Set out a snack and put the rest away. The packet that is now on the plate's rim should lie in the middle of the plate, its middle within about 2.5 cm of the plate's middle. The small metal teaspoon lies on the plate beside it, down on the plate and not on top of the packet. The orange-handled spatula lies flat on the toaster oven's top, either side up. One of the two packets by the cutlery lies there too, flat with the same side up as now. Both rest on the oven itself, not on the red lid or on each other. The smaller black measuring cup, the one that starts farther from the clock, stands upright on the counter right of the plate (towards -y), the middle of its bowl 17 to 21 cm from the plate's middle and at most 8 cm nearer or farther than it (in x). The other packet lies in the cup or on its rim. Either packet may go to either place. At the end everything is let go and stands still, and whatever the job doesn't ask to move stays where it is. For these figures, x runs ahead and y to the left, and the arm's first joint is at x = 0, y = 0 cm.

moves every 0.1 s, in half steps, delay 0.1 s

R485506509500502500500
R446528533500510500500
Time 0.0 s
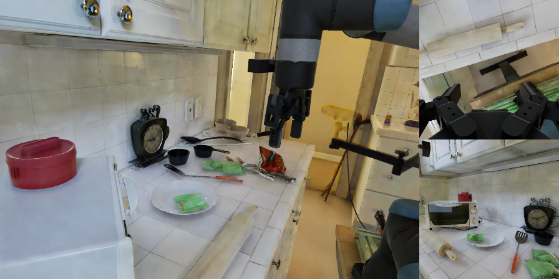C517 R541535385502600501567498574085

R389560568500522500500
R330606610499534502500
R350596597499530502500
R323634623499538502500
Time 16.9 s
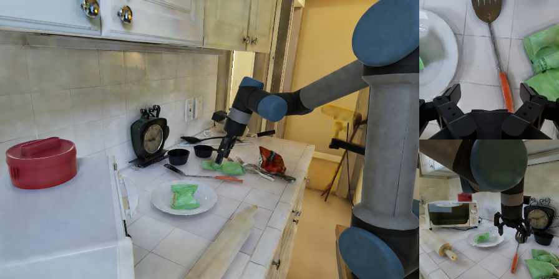C517 R516586480470595501528507596085

R544504530516466508500
R535504524513474506500
R527504515509480504500
R518504509505488503500
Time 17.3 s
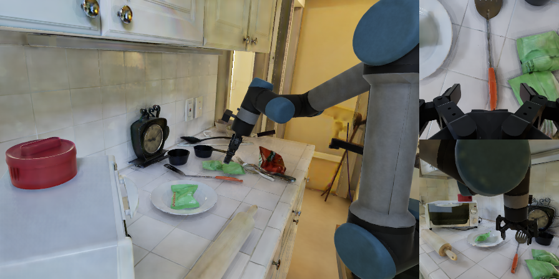C517 R521586484467594503515502599085

R512504503504492501500
R508504502
R504504499
R504504499
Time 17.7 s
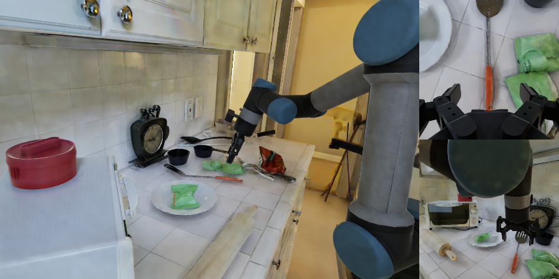C517 R522586485466594504511500599085

R502504499
R502504499
hold
hold
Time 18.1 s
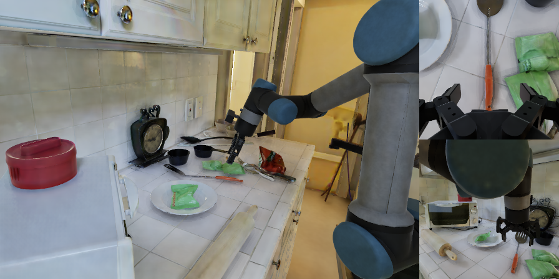C517 R522586484466594504511500599085

hold
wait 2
R496510501499502502483
R490520499499502502483
R486532498499502502466
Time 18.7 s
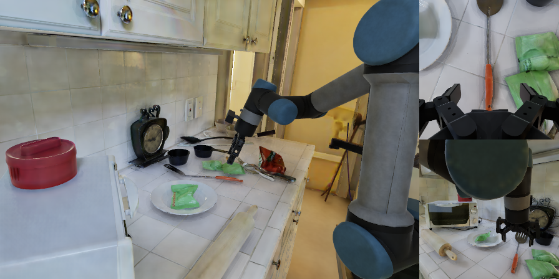C517 R522587485466594504512500599085

R484540498500502500466
R485534496498500499477
R485536496498500499465
R485536496498500499477
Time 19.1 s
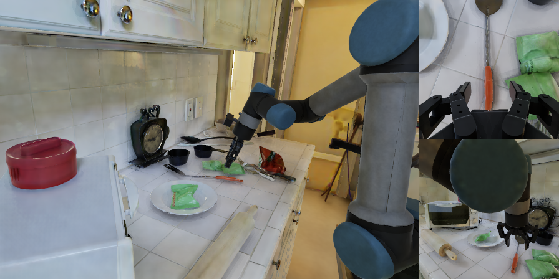C517 R521590485466594505512500599051

R487530494498500499483
R488530497500500500483
R488530497500500500495
R488530497
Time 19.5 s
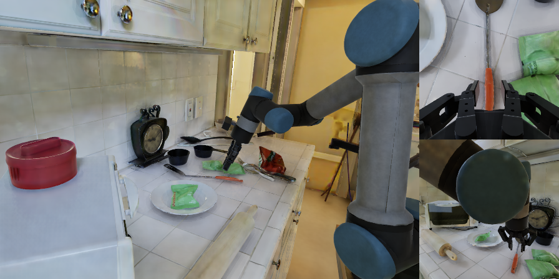C517 R519594485466594505513500599033

R488530497
R488530497
R488528497
R490524497
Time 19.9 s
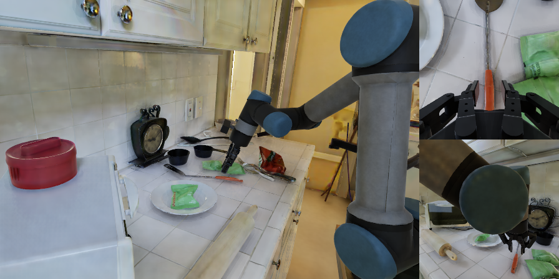C517 R518597485466594505513499599033

R492522498
R493520496
R493520496
R493518496
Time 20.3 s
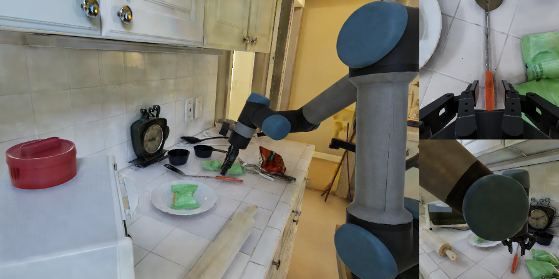C517 R517599485466594505513499599033

R493518496
R492516498
R494516498
R495516497
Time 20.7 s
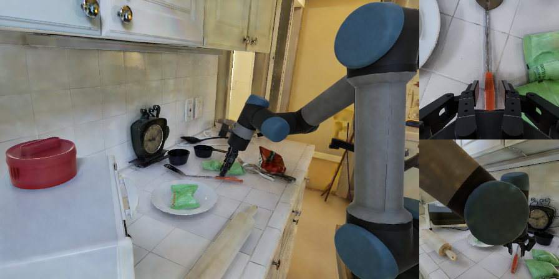C517 R517600485466594505513499599033

R495514497
R495512497
R495512497
R495512497
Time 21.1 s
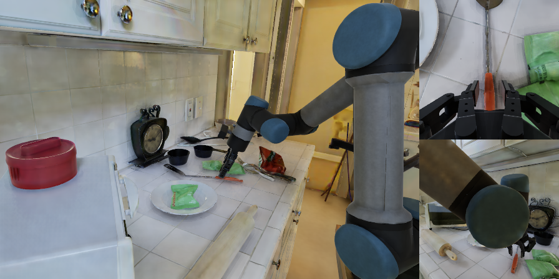C517 R517601485466594505513499599033

R495512497
R495512497
R495514497
R495514497
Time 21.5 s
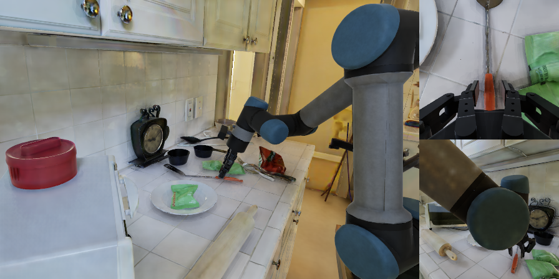C517 R516602485466594505513499599033

R495514497
R497512497
R497510497
R497508497
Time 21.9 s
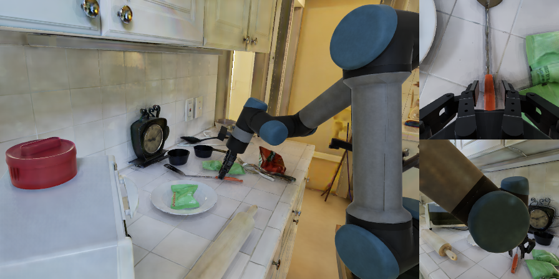C517 R516603485466594505513499599033

R497506497
R497506497
R499506498
R499504498
hold
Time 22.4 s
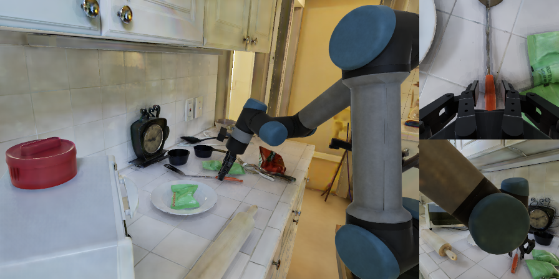C517 R516604484466594504512500599033

hold
hold
hold
R500498500500500500467
R500498500500500500467
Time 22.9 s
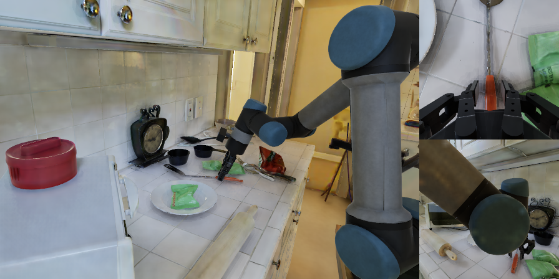C517 R516604484466594504512500599033

R500498500500500500467
hold
R500498500500500500479
R500500500500500500487
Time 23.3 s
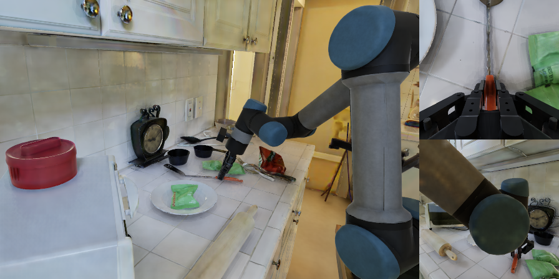C517 R516604484466594504512500599013

R500500500500500500487
R500500500500500500487
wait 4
R500488500
R500476500
R499464502
R499460502
R499454504
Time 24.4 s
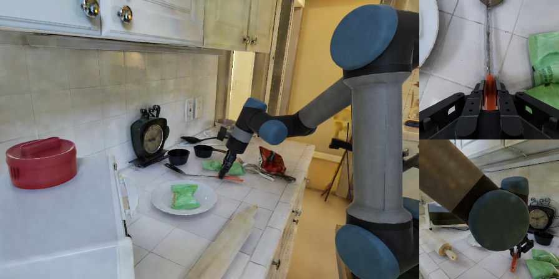C517 R516602484466594504512501599013

R499452504
R499448504
R498446506
R498444506
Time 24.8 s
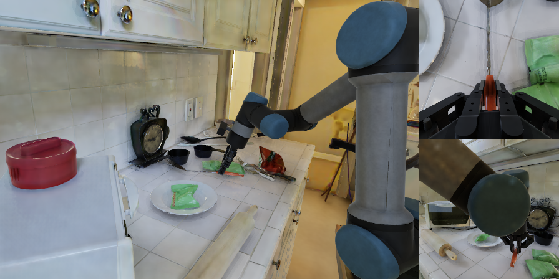C517 R516597484466594504512501599013

R498450506
R498450506
R499450504
R499450504
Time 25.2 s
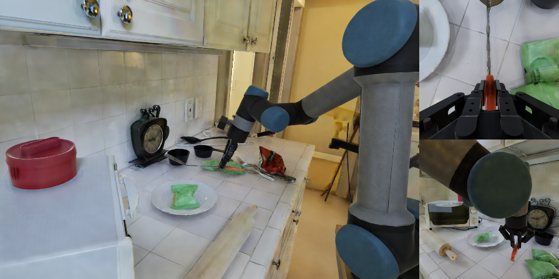C517 R516591484466594504512501599013

R499460504
R498470506
R498480506
R498486506
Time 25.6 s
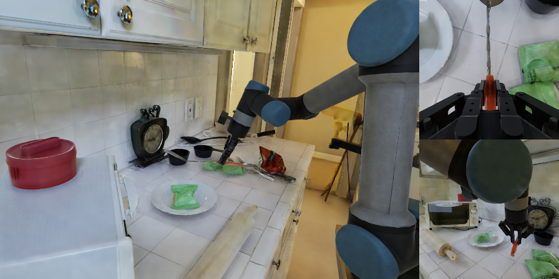C517 R516587484466594504512501599013

R498490506
R498492506
R499492504
R499494504
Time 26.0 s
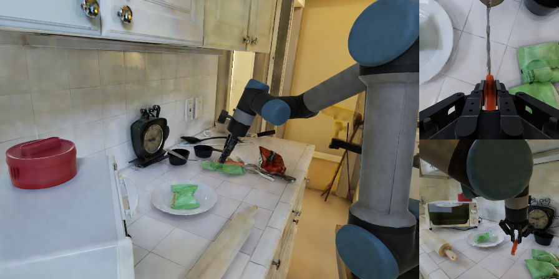C517 R516587484466594504512500599013

R499496502
hold
hold
hold
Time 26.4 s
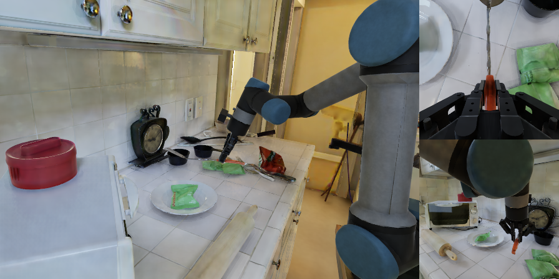C517 R515586484466594504512500599013

hold
R499502498
R492498492499504498490
R484494481497508497490
R471490470495512495490
R458484456492518492490
R445476440492522490490
R435470427491528487490
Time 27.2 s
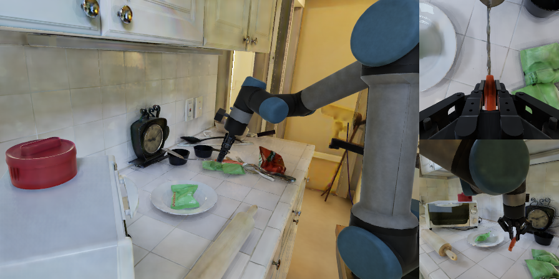C517 R512585481469595504518502598013

R428464413491532485490
R421458400491536485490
R418452389494540484490
R414446378496542484490
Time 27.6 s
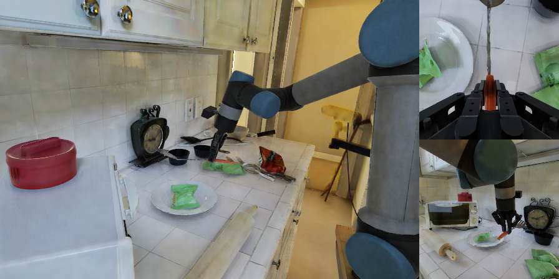C517 R503580470475597504531504595013

R415440368498546485490
R417436358502548486490
R421432351504550486490
R425428344505550489490
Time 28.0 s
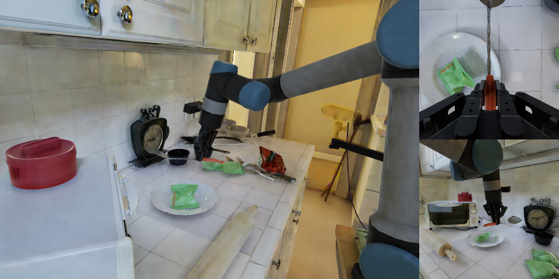C517 R493573455482598508549502587013

R432426341508550492490
R439424339510550494490
R445422341511550497490
R453422343513548499490
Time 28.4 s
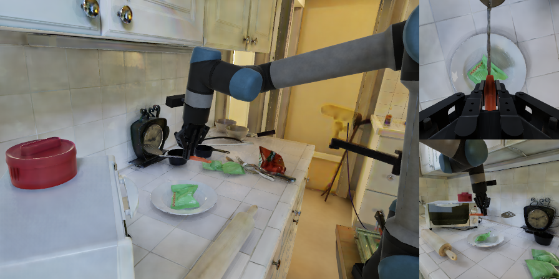C517 R485565436488598514566497575013

R459424349514546502490
R468426355514542504490
R476430365515538506490
R481436377513534506490
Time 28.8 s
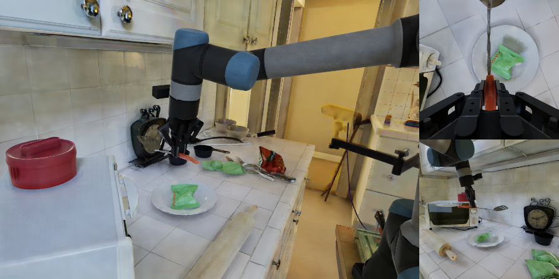C517 R481556419491597521579494561013

R485442391513530507490
R490450406511526507490
R493460424509520506490
R496470445507516506490
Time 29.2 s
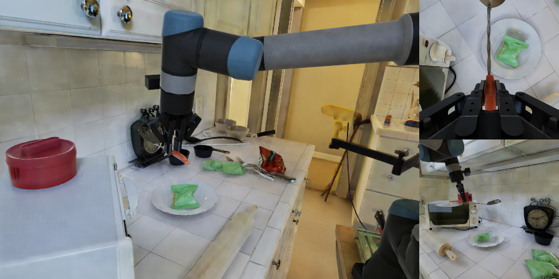C517 R479549406492596527586494550013

R499480465503510503490
R499488479501506502490
R499494487
R500496494
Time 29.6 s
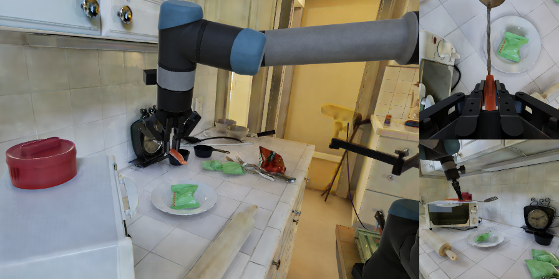C517 R479547402491595528588494547013

R499498496
hold
hold
hold
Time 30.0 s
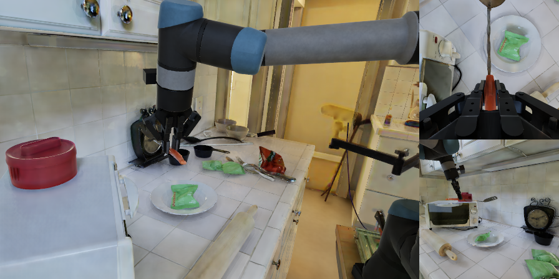C517 R479547402491595528588494546013

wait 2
R490498489
R465492460502504501490
R432484414501510502490
R400482360503516505490
R377482306502522507490
R371484267502524509490
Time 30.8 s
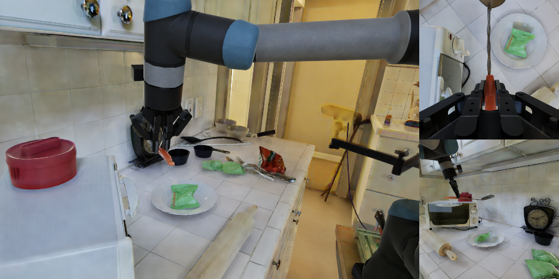C517 R470544390491595530590496542013

R402492309502518507490
R413498303502518507490
R432502319502516507490
R448506346503514505490
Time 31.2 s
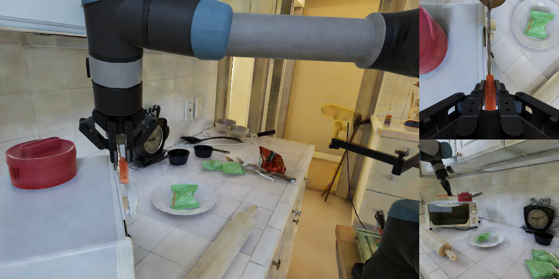C517 R458542366490594531594499535013

R464508387501510504490
R479508430501506502490
R487508462
R494508482
